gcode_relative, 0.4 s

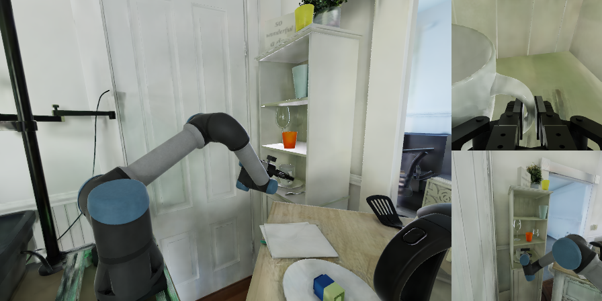R 826 194 75, 78 -48 -40, -47 -87 11, 10. Camera 7 -458 434, 51 84 -18, 85 -53 -4

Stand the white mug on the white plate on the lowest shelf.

G91 G1 X2.2 Y0.1 Z-3.0 A0.0 B0.0 C0.0 S0.0
